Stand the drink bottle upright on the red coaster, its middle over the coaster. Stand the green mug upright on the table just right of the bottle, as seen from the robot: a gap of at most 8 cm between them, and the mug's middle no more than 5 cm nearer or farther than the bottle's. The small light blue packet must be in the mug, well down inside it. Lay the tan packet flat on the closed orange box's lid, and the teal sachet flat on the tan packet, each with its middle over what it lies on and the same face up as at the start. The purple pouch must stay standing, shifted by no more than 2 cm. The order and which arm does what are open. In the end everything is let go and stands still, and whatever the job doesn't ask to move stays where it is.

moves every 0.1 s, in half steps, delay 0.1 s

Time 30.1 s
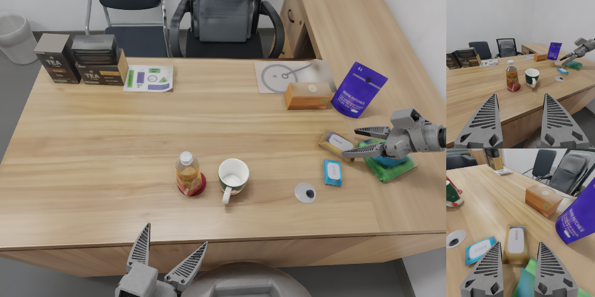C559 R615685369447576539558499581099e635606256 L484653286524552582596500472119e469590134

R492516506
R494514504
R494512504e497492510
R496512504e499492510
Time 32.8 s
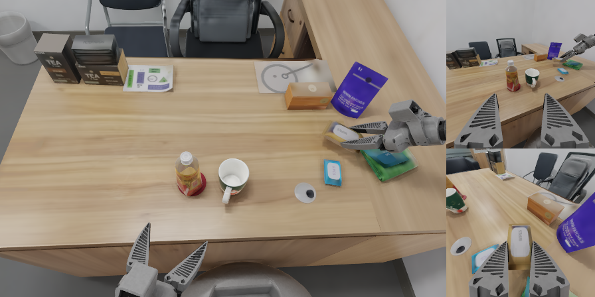C559 R610677369447575538558499582051e638604254 L484653286524552582596500472120e469590134

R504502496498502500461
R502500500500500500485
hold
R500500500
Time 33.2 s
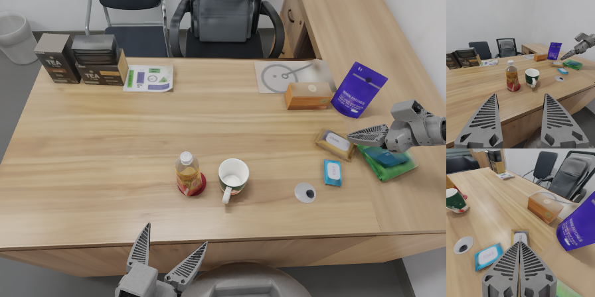C559 R610677369447576538558499582000e640604253 L484653286524552582596500472120e469590134

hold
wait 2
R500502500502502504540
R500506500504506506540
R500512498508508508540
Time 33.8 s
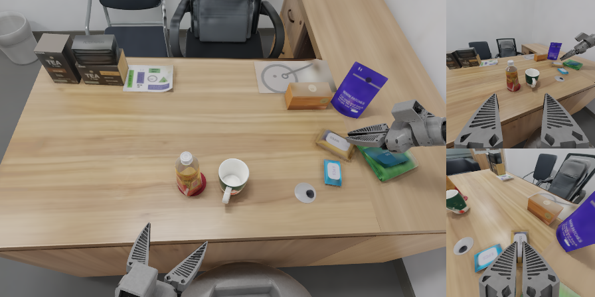C559 R610677369446575540559499581024e640604252 L484653286524552582596500472120e469590134

R498514496507508510540
R498518492507508510540
R498512496507508510540
R494510494502504506529
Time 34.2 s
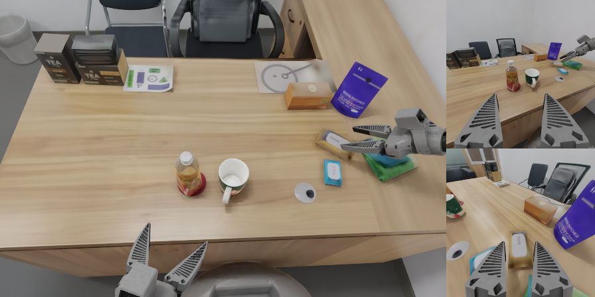C559 R611678369444569547564499577085e641607247 L484653286524552582596500472120e469590134

R494504496500500502514
hold
hold
hold
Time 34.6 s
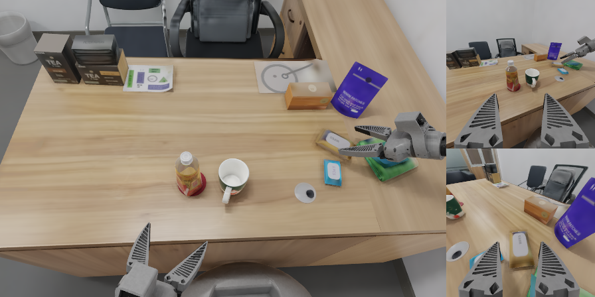C559 R611679368444568548564499577105e640608245 L484653286524552582596500472120e469590134

R494506502
R492512506
R489526509
R487530513
R489524513
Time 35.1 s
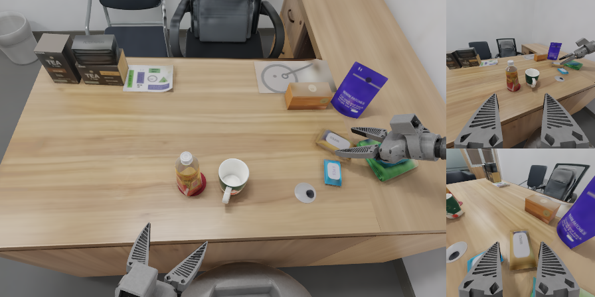C559 R608684369443567547564500577105e638610247 L484653286524552582596500472120e469590134

R491518514
R491516512
R493514510
R496510508
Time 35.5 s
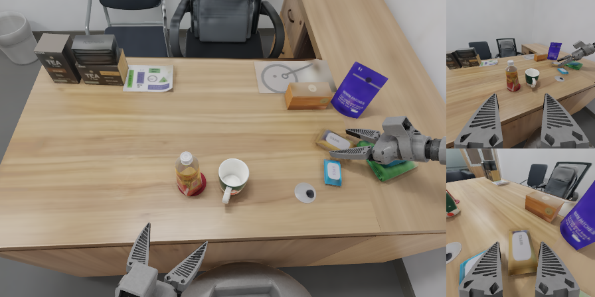C559 R607687370443567548564500577105e635611249 L484653286524552582596500472120e469590134

R496510508
R496510508
R496510508
R498508508
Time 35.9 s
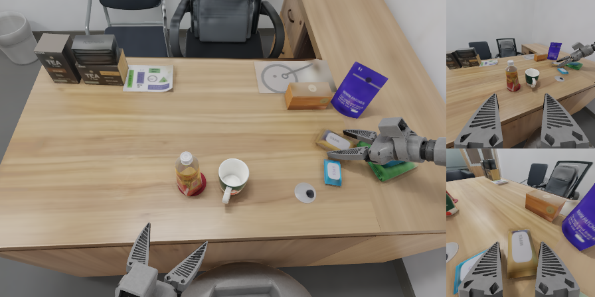C559 R606690371443567548564500577105e633611250 L484653286524552582596500472120e469590134

R498504506
R500502504
hold
hold
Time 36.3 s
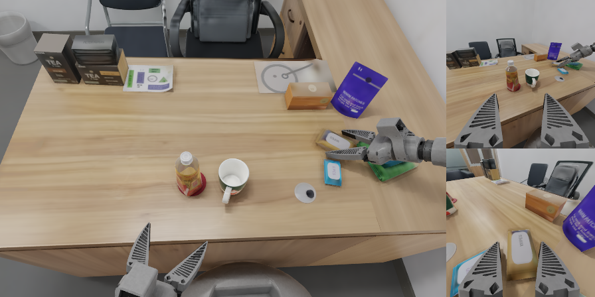C559 R605690372443567548564500577105e632611251 L484653286524552582596500472120e469590134

hold
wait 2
R500500502500500500460
R500500500500500500460
R500500500500500500460
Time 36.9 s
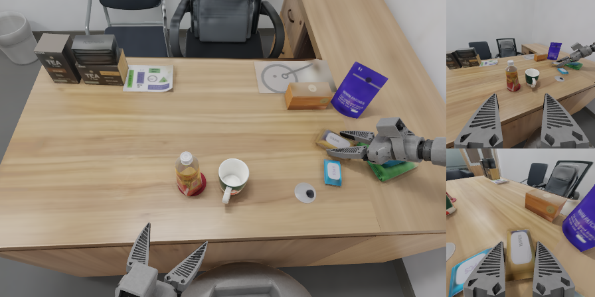C559 R606691372443567548564500577075e632611251 L484653286524552582596500472120e469590134

R500500500500500500460
R500500500500500500460
R500500500500500500460
R500484500
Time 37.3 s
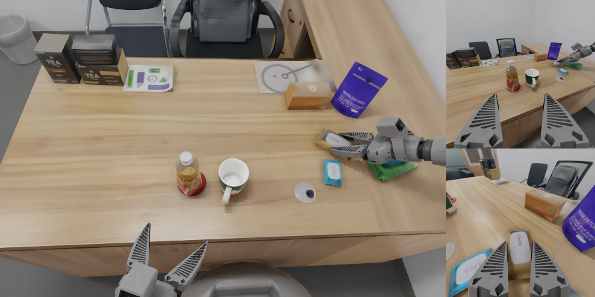C559 R606691372443567548564500577064e632611251 L484653286524552582596500472120e469590134

R500468500
R504438498
R504416496
R506446496
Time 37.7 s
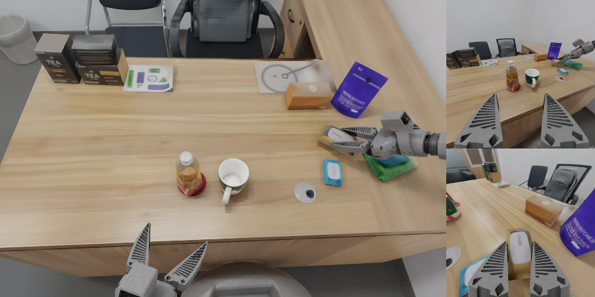C559 R605681373443567548564499577064e636610250 L484653286524552582596500472120e469590134

R506486496
R504502496
hold
hold
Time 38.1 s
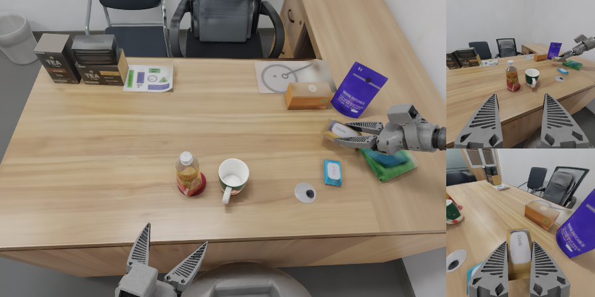C559 R605677372444567548564499577064e639608248 L484653286524552582596500472120e469590134

R490494507500508500490
R477486519500514500490
R460482528500522500490
R450476535498526502490
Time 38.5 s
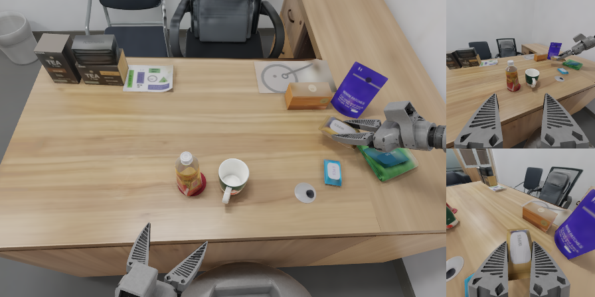C559 R603675376448567553570498572064e638609247 L484653286524552582596500472120e469590134

R448480529498522502490
R452478537500524502490
R451472545500530502490
R452474539500524502490
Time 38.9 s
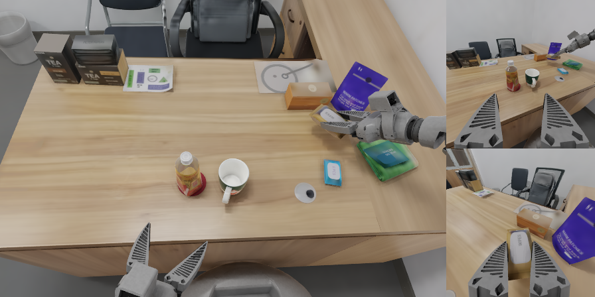C559 R595671383459568561582498557064e632613249 L484653286524552582596500472120e469590134

R455472548500524502490
R463472560500530502490
R463474548502524502490
R475482553502524502490
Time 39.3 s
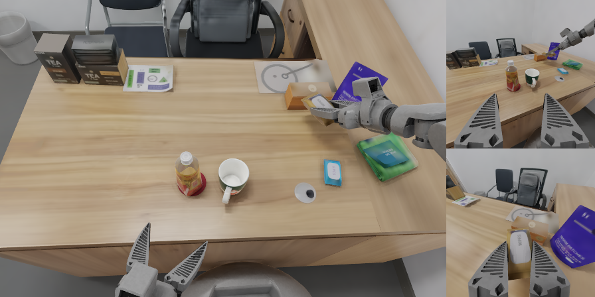C559 R588667392471568568592499540064e619616255 L484653286524552582596500472120e469590134

R492486568500530502490
R489486557500524502490
R495490558502522502490
R509496561500522502490
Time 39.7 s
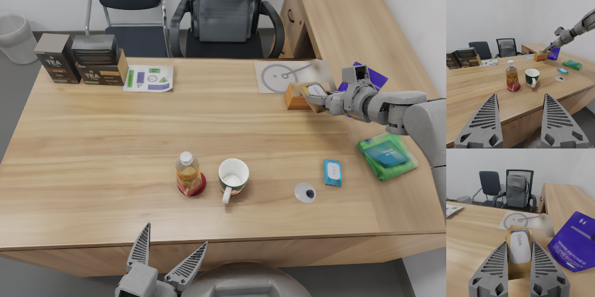C559 R587666403484568572597499523064e605614262 L484653286524552582596500472120e469590134

R507492562502520502490
R503488550502516500490
R500498536502510500490
R500506528502506502490
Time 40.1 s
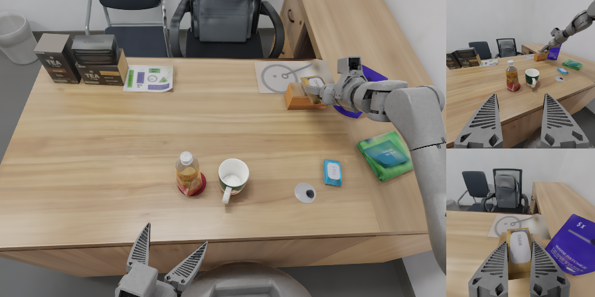C559 R589667412493568573599499511064e596609269 L484653286524552582596500472120e469590134

R503510524502506500490
R501506520
R499502518
R499502514502502500490
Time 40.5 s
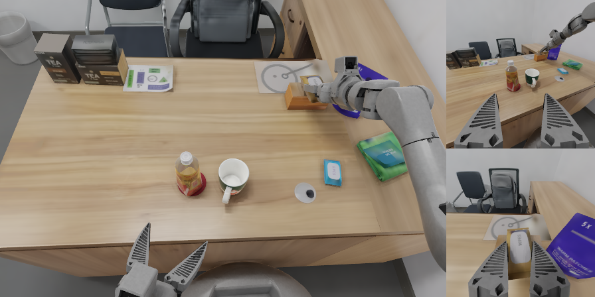C559 R590670416495568573600499507064e593607271 L484653286524552582596500472120e469590134

R497500514
R497500514
R499500514502502500490
R495500512
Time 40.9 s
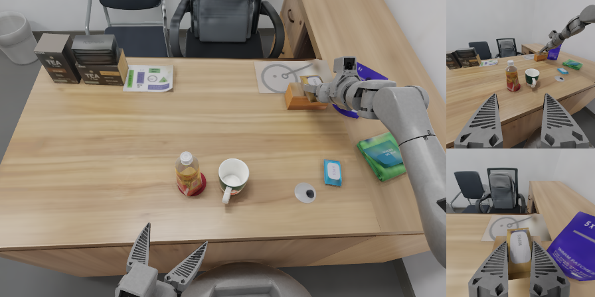C559 R590672417496568573600500506064e592605273 L484653286524552582596500472120e469590134

R498498508
R498498504
hold
hold
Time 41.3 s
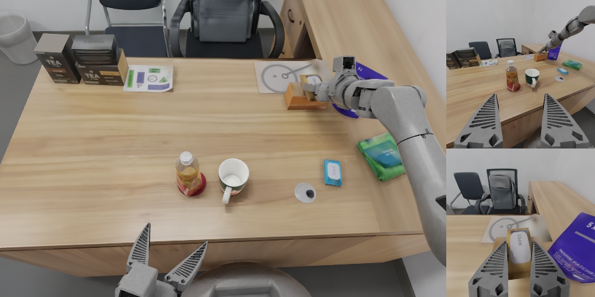C559 R590672418496568574600500505064e592604273 L484653286524552582596500472120e469590134

hold
R498498502500500498540
R500498502500500500540
R500498500500500500540
R500498500500500500524
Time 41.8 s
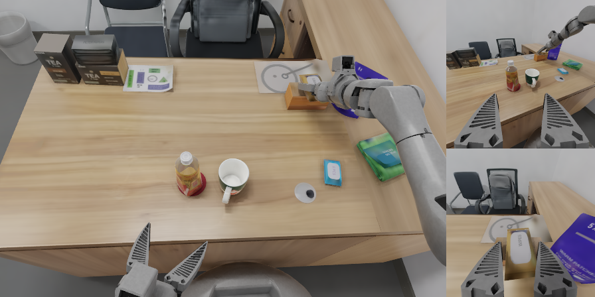C559 R589672419496568574600499505100e591604274 L484653286524552582596500472120e469590134

R502500500500500500516
R502500500500500500507
hold
hold
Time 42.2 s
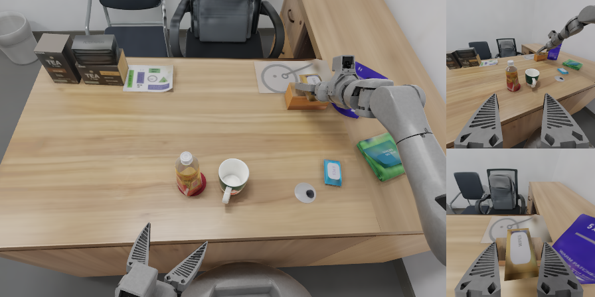C559 R589672419497568574600499505119e591604273 L484653286524552582596500472120e469590134

hold
R498484492
R499468484
R515454455500510500500
R528444431498518500500
R532474426496522502500
